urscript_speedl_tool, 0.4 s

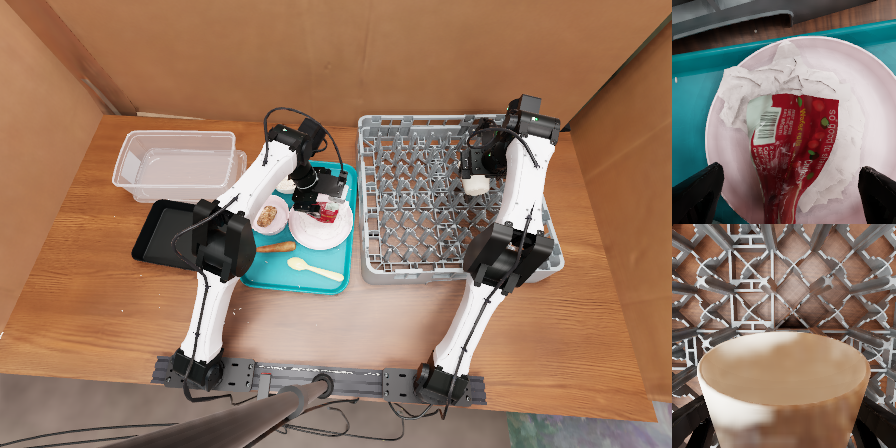R 363 710 453, -2 97 26, 100 1 1, 71. L -37 776 400, 31 95 -10, -26 -2 -97, 77. Camera 872, 0 92 40, 100 -1 0

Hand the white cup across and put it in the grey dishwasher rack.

speedl(in_tool([-0.005, 0.000, 0.020, 0.00, 0.00, 0.00]), a=5) # right
rq_move(112) # right
speedl(in_tool([0.000, 0.000, 0.000, 0.00, 0.00, 0.00]), a=5) # left
rq_move(44) # left
